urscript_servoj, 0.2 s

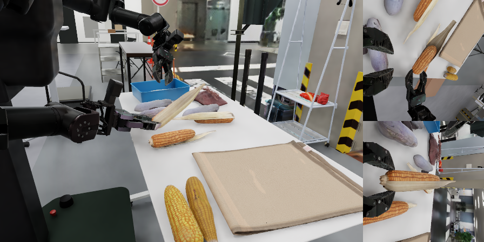R joints 23 -34 40 -116 -14 -2 -28, 335 -57 63, 89 32 -31, 34 -94 -1, 43. L joints -73 59 -85 -95 62 38 -56, 400 127 165, -19 -76 -62, -85 -19 50, 32. Camera 189 -874 426, 26 88 -40, 96 -28 0
servoj([0.3971, -0.5928, 0.7049, -2.0223, -0.2451, -0.0339, -0.4921]) # right
rq_move(139) # right
servoj([-1.2749, 1.0217, -1.4749, -1.6637, 1.0892, 0.6716, -0.9820]) # left
rq_move(168) # left

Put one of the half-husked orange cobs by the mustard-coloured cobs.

servoj([0.3398, -0.6501, 0.7169, -1.9402, -0.0754, -0.1219, -0.4688]) # right
rq_move(168) # right
rq_move(167) # left
